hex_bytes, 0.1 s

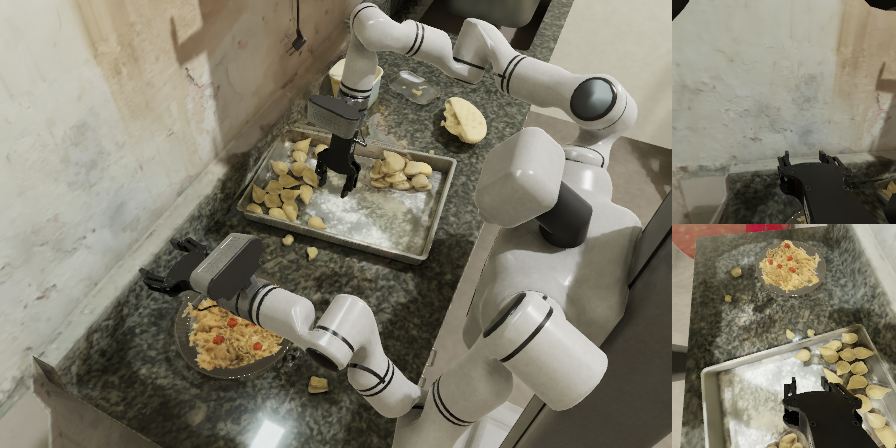R -3 808 784, -18 96 -21, -83 -3 56, 49. L -266 692 512, -81 25 53, 54 -1 84, 62. Camera 895, 0 76 65, 100 0 0

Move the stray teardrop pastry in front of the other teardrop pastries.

8618068318337D77B3348800800800800800800000
